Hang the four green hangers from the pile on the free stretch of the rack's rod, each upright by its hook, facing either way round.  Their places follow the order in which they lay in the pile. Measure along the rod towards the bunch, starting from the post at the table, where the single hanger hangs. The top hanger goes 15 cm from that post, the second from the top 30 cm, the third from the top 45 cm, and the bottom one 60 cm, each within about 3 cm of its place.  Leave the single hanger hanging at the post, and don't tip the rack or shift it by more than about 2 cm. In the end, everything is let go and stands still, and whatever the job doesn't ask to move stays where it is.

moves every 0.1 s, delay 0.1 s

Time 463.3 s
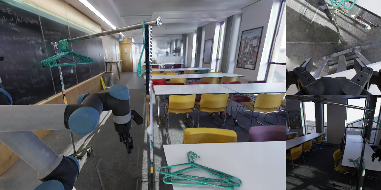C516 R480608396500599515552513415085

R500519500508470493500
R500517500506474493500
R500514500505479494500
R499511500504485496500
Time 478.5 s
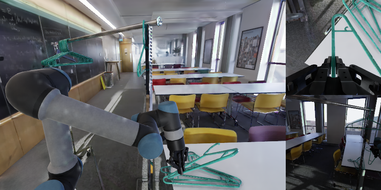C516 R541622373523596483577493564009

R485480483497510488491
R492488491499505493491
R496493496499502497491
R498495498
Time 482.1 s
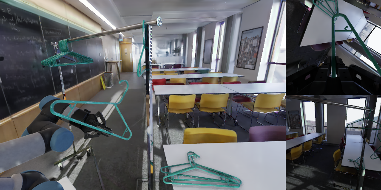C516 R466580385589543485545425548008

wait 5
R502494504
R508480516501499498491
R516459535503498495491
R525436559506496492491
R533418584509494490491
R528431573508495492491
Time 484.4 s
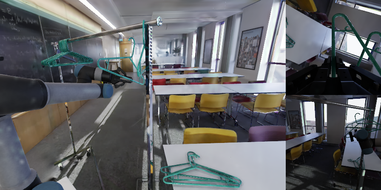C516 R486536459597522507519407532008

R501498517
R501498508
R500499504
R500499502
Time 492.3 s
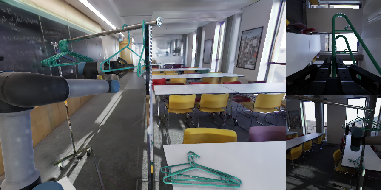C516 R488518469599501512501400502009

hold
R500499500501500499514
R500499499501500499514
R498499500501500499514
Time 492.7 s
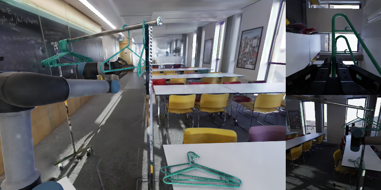C516 R488519469599501512501400502009

R497499500500500500514
R496499501500500500505
R494499502
R492499502
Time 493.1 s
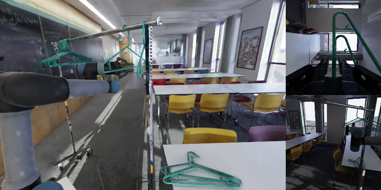C516 R488519469599501512501400501022

R492499503
R492499503
R493499503
R493499503
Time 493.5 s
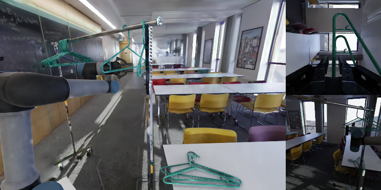C516 R487519469599501511501400501023

R493500503
R494500503
R494500503
R494499502
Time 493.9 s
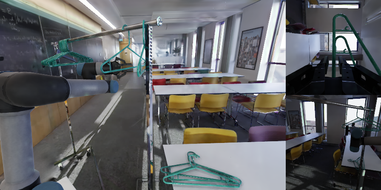C516 R486519470599501511501400501023

R494499502
R494499502
R494499503
R494500503
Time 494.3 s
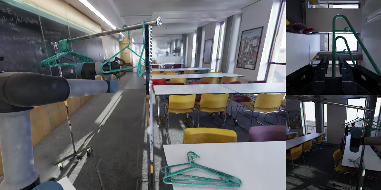C516 R485519470599501511501400501023

R494500503
R494500503
R494499502
R495499502
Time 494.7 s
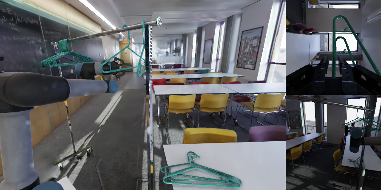C516 R484519470599501511501400501023

R496499502
R497499502
R497499502
R498500501
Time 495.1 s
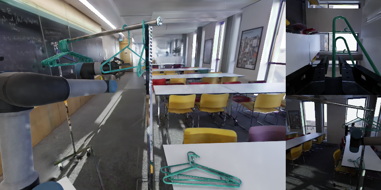C516 R483519470599501511501400501023

R498500501
hold
hold
hold
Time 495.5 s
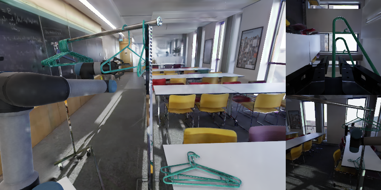C516 R482519471599501512501400501023

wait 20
R500503499496499500500
R498513498486496502500
R494531495472491505500
R487555489456484509500
R479584479443478513500
R470613467435474517500
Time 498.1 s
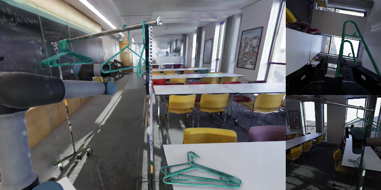C516 R481525470598507517503402522023

R473596470448479514500
R467611461448477516500
R462616454451477517500
R469592461462482514500
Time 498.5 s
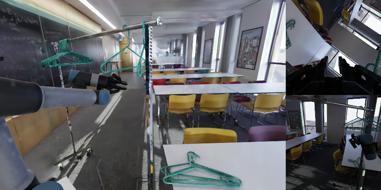C516 R475550463592530527505425566023

R467590459465483514500
R473572465473487511500
R480551475482491508500
R487532483489494505500
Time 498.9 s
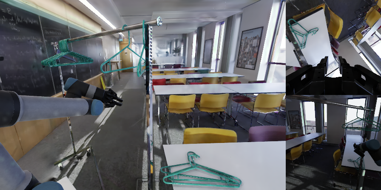C516 R468572453583548528501449586023

R493517491494497503500
R496508495497499502500
R498503498
hold
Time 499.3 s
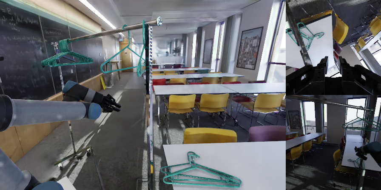C516 R465578450580553527500455589023

hold
hold
hold
hold
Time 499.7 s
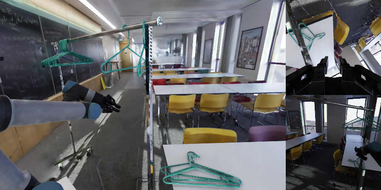C516 R465578450580554526500456590023

R500498501
hold
R504502499498500500500
R515511494492500502500
R531525485484499506500
R548541472474499512500
R563557456466499520500
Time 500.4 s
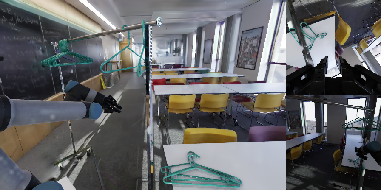C516 R468580448579556523501461592023

R571570438461498528500
R571578420459497537500
R554563433469498531500
R545563422473497537500
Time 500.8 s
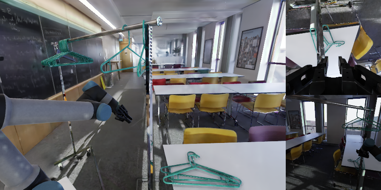C516 R484595436566575504504491600023

R534561414478497541500
R525561405483496547500
R514557403489497550500
R503548409496498550500
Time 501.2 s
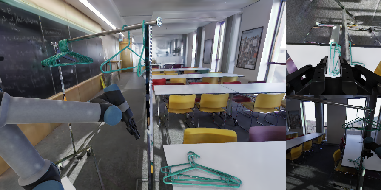C516 R494609416539591488501513599023

R494538421502499545500
R489527437506500538500
R489518455507501528500
R492511472505501518500
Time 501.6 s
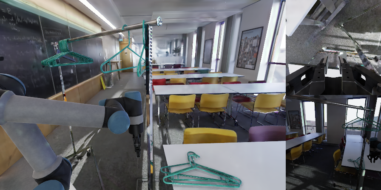C516 R494619396502599486494514599023

R495506484504501510500
R498504492502500505500
R499503496
R500502498
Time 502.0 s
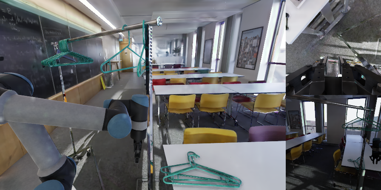C516 R493621391491599490493510599023

R500502499
R499502499
hold
hold
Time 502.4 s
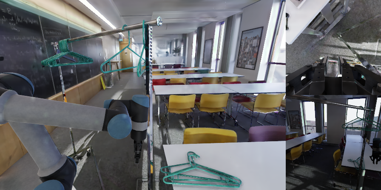C516 R493621391490599490493509599023

R502501501500500501500
R511499503500501503500
R523497507501501506500
R540494511502502509500
R556495515503502512500
R572498518503503514500
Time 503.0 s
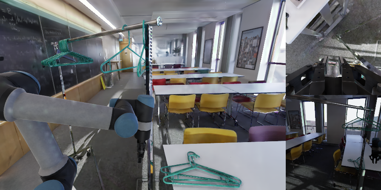C516 R497621392486599491493508599023

R586504520504503517500
R596513521505504519500
R603523521505505521500
R606535519506506522500
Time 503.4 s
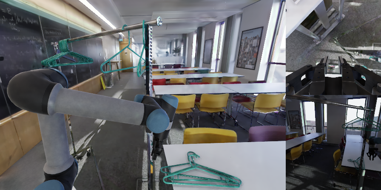C516 R516621397472596494495505600023

R606547517506506522500
R601557515506506522500
R593565512506507521500
R583569509506507520500
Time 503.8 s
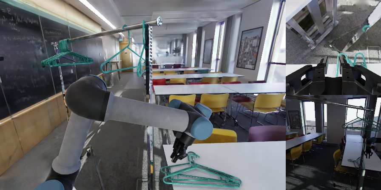C516 R542631401454589500500499600023

R571570506506506518500
R558565504505506515500
R545556503504505512500
R531543502503504509500
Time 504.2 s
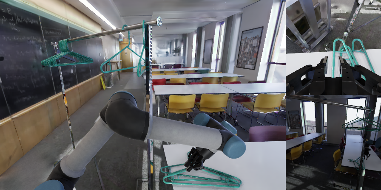C516 R559647403441581507505495600023

R520528501502502506500
R511517501501501503500
R506509501
R503504501
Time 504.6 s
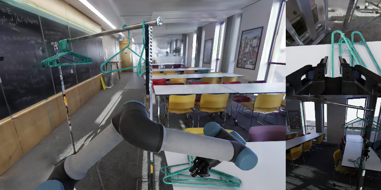C516 R565655403437577510508494599023

R502502501
hold
hold
hold
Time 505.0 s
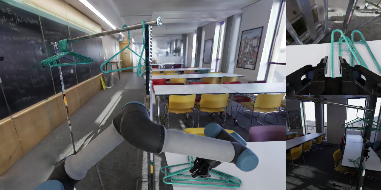C516 R566656404436577510508494599023

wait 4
R500515500
R501542500
R500556501501500500500
R500550500
R499537500
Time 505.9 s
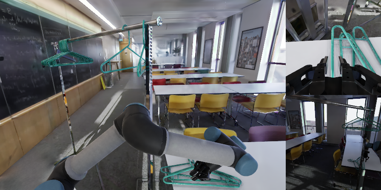C516 R566663404437577510508493599023

R499522500
R499512500
R499506499
R499503499
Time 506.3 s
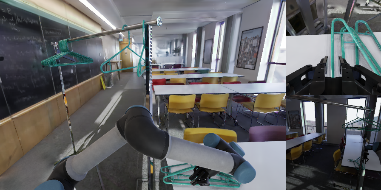C516 R566670404437577511508493599023

R499502499
hold
hold
hold
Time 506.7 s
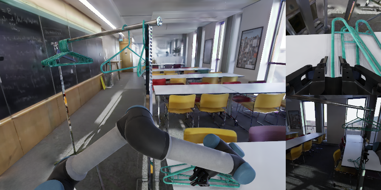C516 R566671404437577511508493599023

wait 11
R500505500501500500500
R500510500502499500500
R501513500503499500500
R500514500
R500513500
R499510500
R499508500
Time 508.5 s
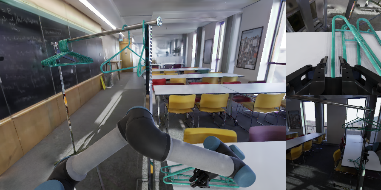C516 R566673404437576512507491599023

R499506500
R499504500
R499504500
R499504499
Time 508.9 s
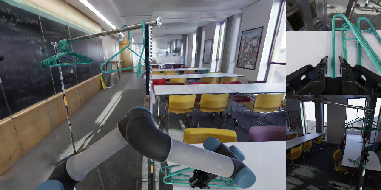C516 R566674404437576512507490599023

R499504499
R499503499
R499502500500500500477
R500501500500500500477
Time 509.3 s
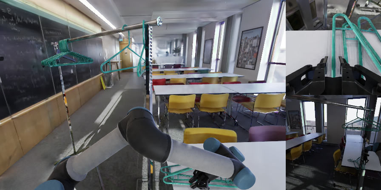C516 R566675404436576512507490599023

R500500500500500500477
R500500500500500500478
R500499500500500500491
R500498500500500500491
